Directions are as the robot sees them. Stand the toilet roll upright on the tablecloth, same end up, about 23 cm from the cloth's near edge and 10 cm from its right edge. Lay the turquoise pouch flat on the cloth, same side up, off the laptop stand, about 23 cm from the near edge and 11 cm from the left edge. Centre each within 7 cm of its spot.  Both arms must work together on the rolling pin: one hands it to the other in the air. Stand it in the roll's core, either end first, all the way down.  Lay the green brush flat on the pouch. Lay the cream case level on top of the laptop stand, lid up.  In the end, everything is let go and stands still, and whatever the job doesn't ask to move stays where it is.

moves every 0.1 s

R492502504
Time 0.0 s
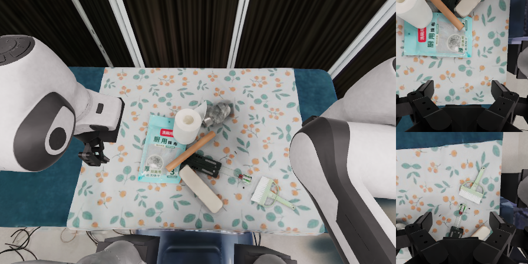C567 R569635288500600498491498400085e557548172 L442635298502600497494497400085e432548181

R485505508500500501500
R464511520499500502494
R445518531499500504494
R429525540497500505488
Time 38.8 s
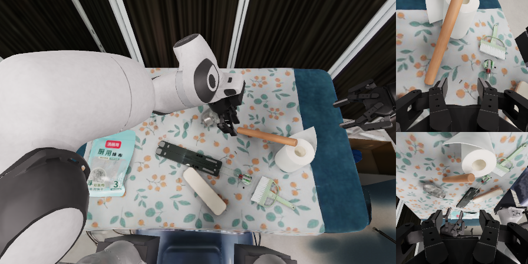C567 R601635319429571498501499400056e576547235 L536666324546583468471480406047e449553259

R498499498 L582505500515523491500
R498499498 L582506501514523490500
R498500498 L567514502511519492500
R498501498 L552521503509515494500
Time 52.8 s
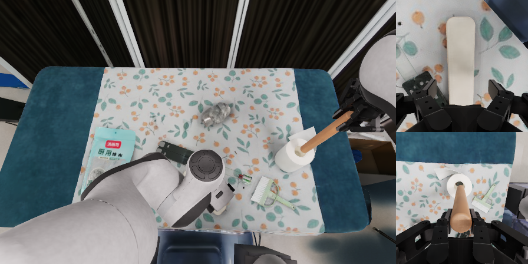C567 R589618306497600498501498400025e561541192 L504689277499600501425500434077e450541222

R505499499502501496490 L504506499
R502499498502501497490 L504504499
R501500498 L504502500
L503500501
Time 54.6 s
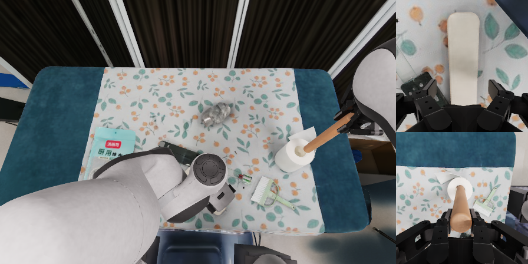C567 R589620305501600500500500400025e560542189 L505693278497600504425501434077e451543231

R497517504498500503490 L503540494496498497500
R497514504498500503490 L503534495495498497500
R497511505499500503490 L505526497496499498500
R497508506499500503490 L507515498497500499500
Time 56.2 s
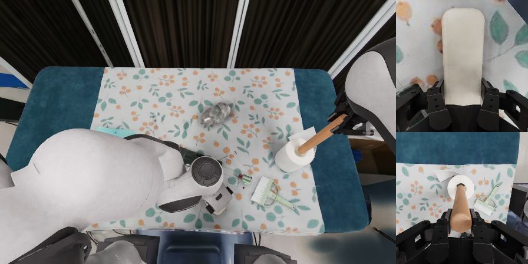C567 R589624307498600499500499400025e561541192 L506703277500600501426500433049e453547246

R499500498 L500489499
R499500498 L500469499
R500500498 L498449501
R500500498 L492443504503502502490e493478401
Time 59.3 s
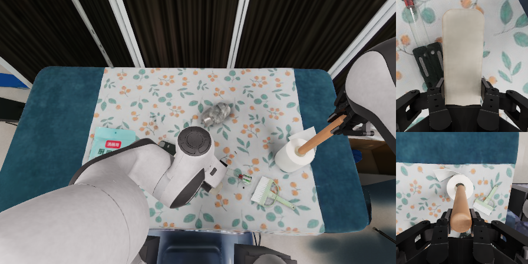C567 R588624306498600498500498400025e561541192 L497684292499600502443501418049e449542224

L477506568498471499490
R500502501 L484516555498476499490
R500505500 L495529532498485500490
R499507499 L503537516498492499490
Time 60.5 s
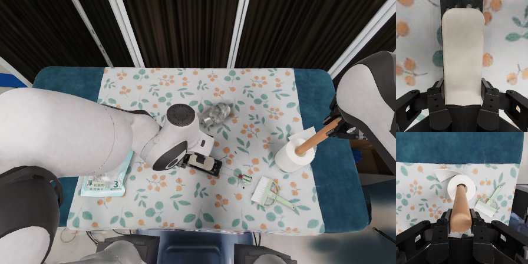C567 R588629306498600500500500400025e561541192 L491698308501600498465498406049e443548253

R501507499 L503499505503499501523
R501506499 L503499505503499501523
R501505500 L503499504502499500523
R501504500 L502499503501500500518
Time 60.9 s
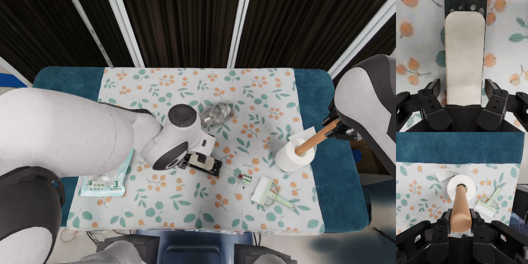C567 R588630306498600500500500400025e561541192 L492698309500600500465500406069e443549253

R502503500 L500500501501500500506
R502503500
R502503500
R502503500
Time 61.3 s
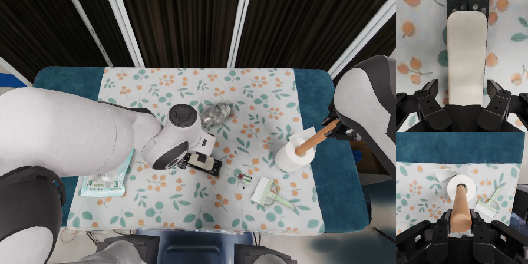C567 R588630306498600500500500400025e561541192 L492698309500600500465500406072e443549253

R502502500
R502502500
hold
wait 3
R501503500
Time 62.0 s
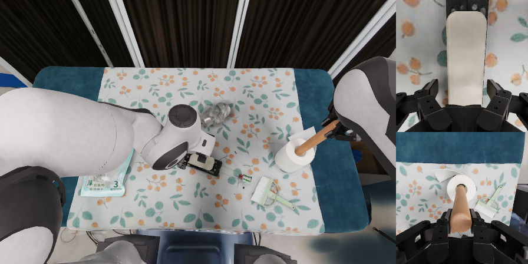C567 R588631306498600500500500400025e561541192 L492698309500600500465500406072e443549253

R501506500
R501514500
R501520501
R502526501
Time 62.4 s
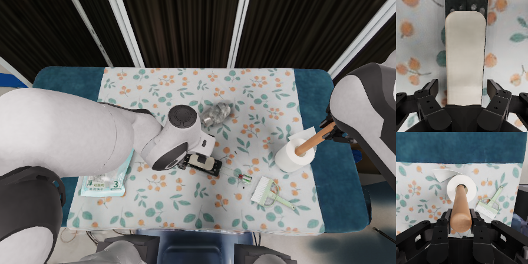C567 R588634306498600501500501400025e561541193 L492698309500600500465500406072e443549253

R502530501
R502531502
R502531502
R502529502
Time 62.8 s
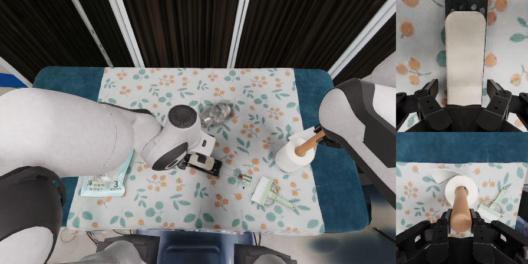C567 R588643306498600501500501400025e562541195 L492698309500600500465500406072e443549253

R502528502
R502526502
R502525501
R502522501
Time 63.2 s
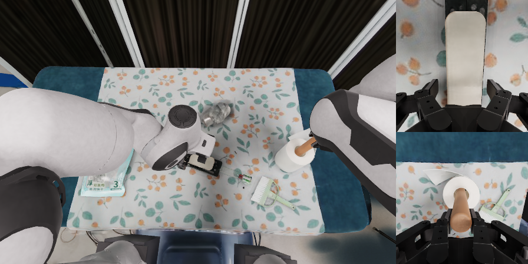C567 R588650306498600500499500400025e562540199 L492698309500600500465500406072e443549253

R502519501
R502514501
R501510502
R501506502
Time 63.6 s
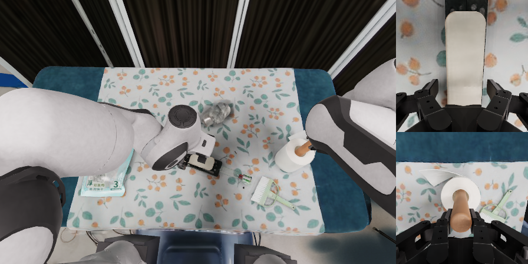C567 R588654306498600500499500400025e562540201 L492698309500600500465500406072e443549253

R501503502
R501502502 L500490501
R501502502 L500482500
R501502502500499500540 L501459500
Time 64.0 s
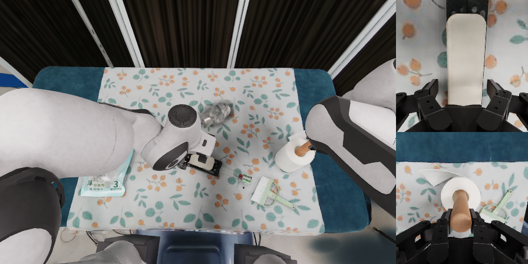C567 R588654306498600500499500400025e562540201 L493697309502600500466500406072e444548251

R501502502500499500540 L501438499
R501501502500500500540 L513437491501502503500
R501500501500500500535 L527444482502504504500
R501500501500500500523 L548464469502504504493
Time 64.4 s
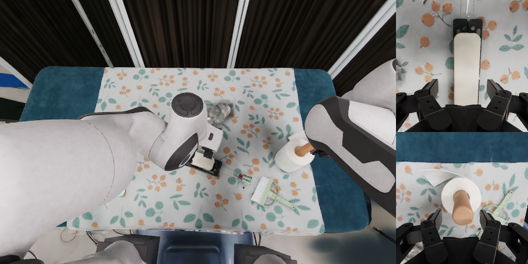C567 R589655306499600500500500400063e563540202 L498682307501600501465501406072e447543237

R500500501500500500510 L565483461500505502493
R500492501 L575495457498504500490
R500484501 L579502457497504500500
R500464500 L581505460496504500493
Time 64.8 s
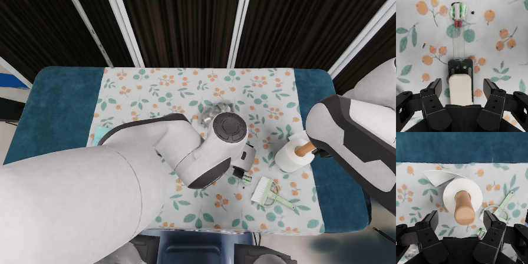C567 R589653307499600501500501400068e562540201 L519679295499600505460504409062e451543234

R500447497 L583507461495503500500
R514441487 L584509461494503499493
R527442477 L584510462494503500500
R550456461500500500506 L583511463495503501493
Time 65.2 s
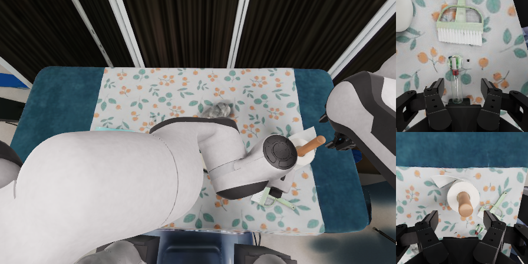C567 R594639307498600500500500400068e562541197 L543680283501600504456504410055e456548245

R567470450500500499506 L582511464496503501500
R575481444499500499509 L582511464496503502493
R576486443 L581511465496503502500
R574486445499500499508 L567517473497503502495
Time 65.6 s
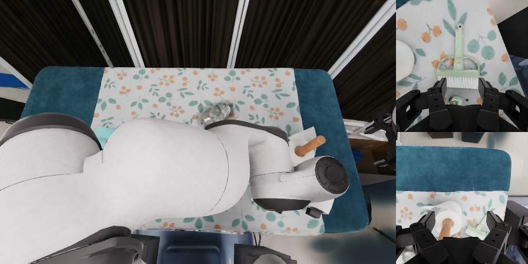C567 R620635293499600500500500400077e563541191 L567682271502600502452503412048e467556253

R572485448499500499505 L553524481498502502500
R565485453499499500507 L531526492498501502500
R560486458 L516525499498500503500
R544490469 L508516504
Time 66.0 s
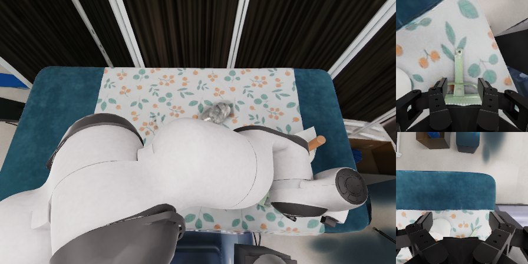C567 R641631279500600502500502400084e564542190 L576689266501600500451500413046e475563258

R531494479 L505507505
R515497489496500500500 L505500503
R505499495496500500500 L505498501
R500499497496500500500 L504497500
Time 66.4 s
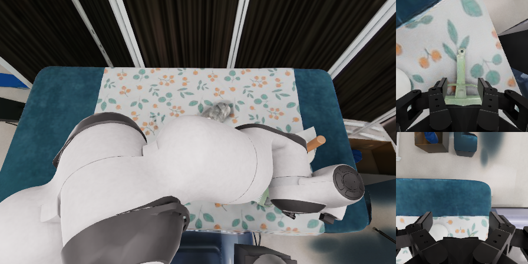C567 R648631276500600502499502400084e565542191 L576690268501600499452500413046e476565259

R498499497497499500500 L504498499
R498498497 L504499499
R497497497 L503500499
R497497497 L502501500
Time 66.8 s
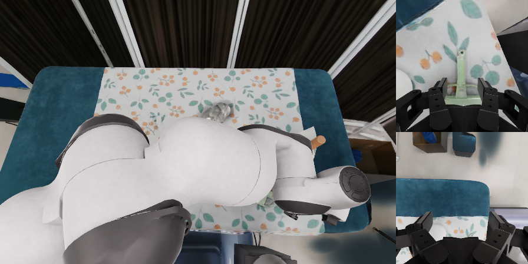C567 R648631275500600500500500400084e565542192 L577689267500600500451500413046e477565259

R498497498 L500502501
R498498499 L500502501
hold
hold
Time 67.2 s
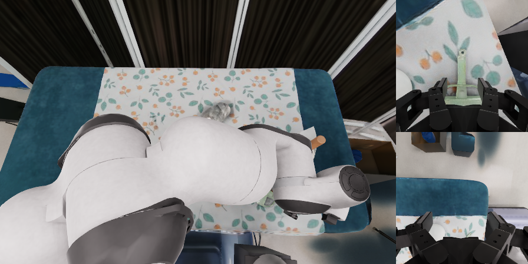C567 R648630275500600499501499400084e565541192 L577690268499600500451499413046e477565259

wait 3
L499503500
L499507501
L498519501
L497529502
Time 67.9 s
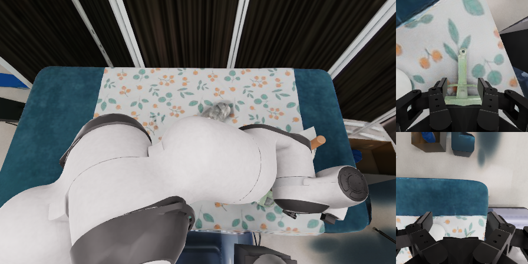C567 R648630275500600499501499400084e565541192 L577692268498600501451500413046e478566260

L499534500
L501536499
L502528498
L504519499
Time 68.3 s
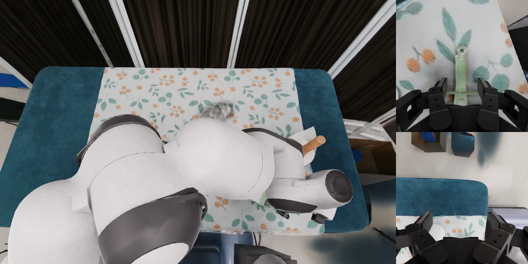C567 R648630275500600499501499400084e565541192 L575702268498600500451499413046e481571262

L505509500
L505502501
L504499502
L503498502
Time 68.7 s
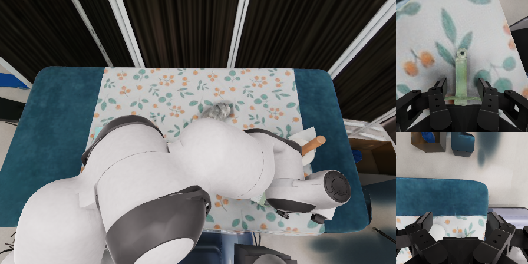C567 R648630275500600499501499400084e565541192 L576703268498600499451499413046e482572263

L502499501
hold
L500500500501500499460
L499499500501500500460
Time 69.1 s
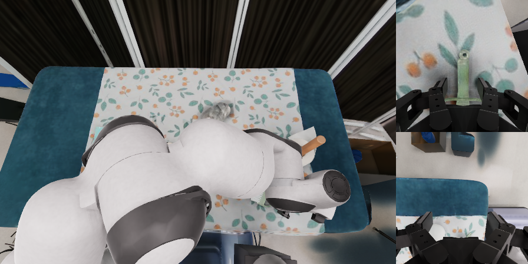C567 R648630275500600499500499400084e565542192 L577703268500600500451500413038e482572262

L498499500500500500460
L498499500500500500469
L498499500500500500480
L498499500500500500480
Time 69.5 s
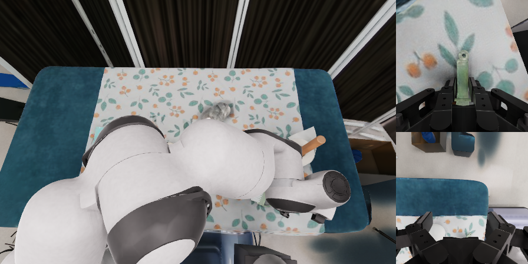C567 R647630275500600499500499400084e565542191 L577704268500600500451500413020e482572262

L498492500500500500480
L498486500
L498466500
L497447499
L495444498
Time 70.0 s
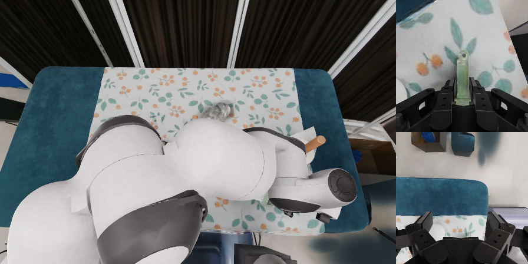C567 R647630275500600499500499400084e565542191 L579696269501600501452502412020e480569261

L492448497
L489466496
L487483495498502502490
L488495494497502502490
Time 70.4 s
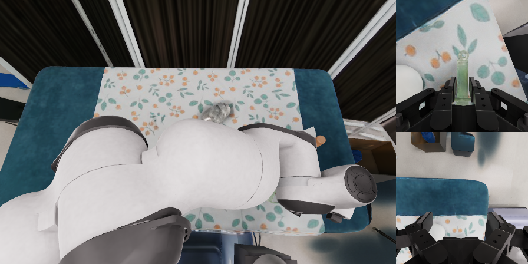C567 R647630275500600499500499400084e565542191 L579686270502600504453504412020e477563257

L489499493496502502490
L491499493496502502490
L492498494496502502490
L494497496497501501490
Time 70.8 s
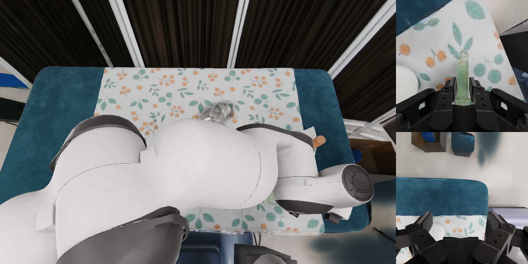C567 R647630275500600499500499400084e565542191 L578686269500600501451501413020e476563257

L495497497
L497497499
L498497499
L499498500
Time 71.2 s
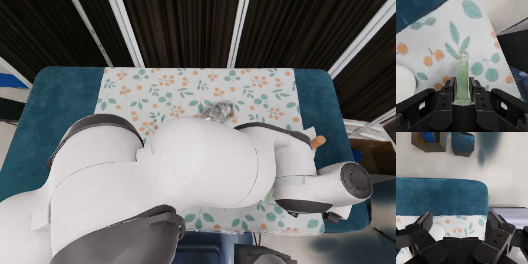C567 R647630275500600499500499400084e565542191 L577686268500600500451500413020e475563257

hold
hold
hold
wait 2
L492500502500497500490
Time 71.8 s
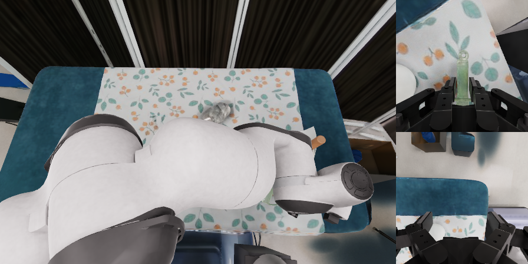C567 R647630275500600499500499400084e565542191 L576685268500600500451500413020e474562257

L483500505500494500490
L459499512500486500490
L438498518501479500490
L421496523502474499490
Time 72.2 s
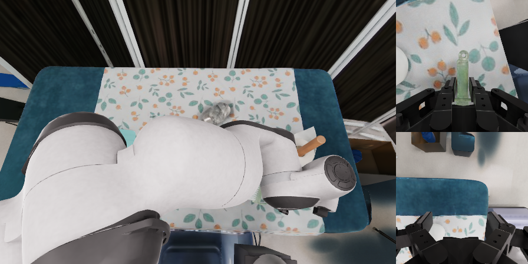C567 R647630275500600499500499400084e565542191 L566686271499600497463497407020e470558255

L410494525503471499490
L407493525504470499490
L407492523504469499490
L409492523504469500490
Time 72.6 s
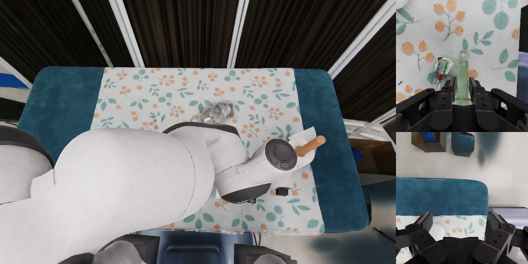C567 R647630275500600499500499400084e565542191 L538686279499600496493496400020e458548244

L411491523505470500490
L413491525505471500490
L414491527505472499490
L414492530505472499490
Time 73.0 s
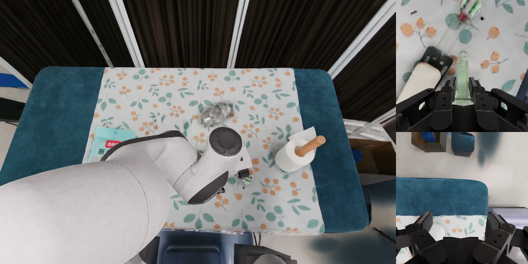C567 R647630275500600499500499400084e565542191 L511685286499600496525496403020e451542230

L414492532505472500490
L415493533504472500490
L417493532504472500490
L418493530503472499490
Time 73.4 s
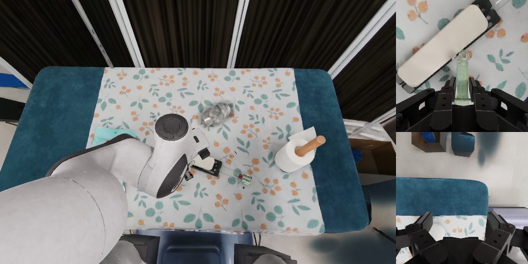C567 R647630275500600499500499400084e565542191 L483684294499600497554498416020e447541221

L418494529503473499490
L417494527503473500490
L417494526503473500490
L416494524503473500490
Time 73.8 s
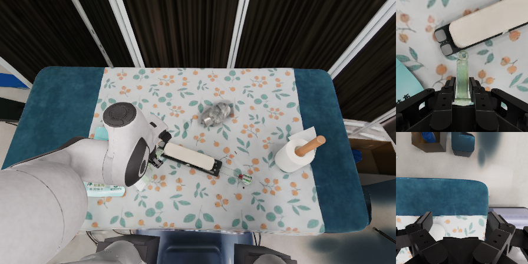C567 R647630275500600499500499400084e565542191 L457683301500600498577498436020e444540219

L415495523502473501490
L413495523502473501490
L412495523501473502490
L422501523501476502490
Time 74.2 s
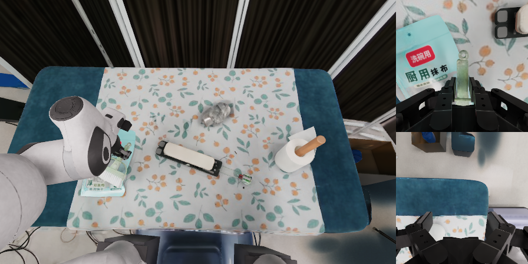C567 R647630275500600499500499400084e565542191 L430681305501600500592499461020e441540220

L432508523501478502490
L458525521500486501490
L479539519499492500490
L495543517499497500490
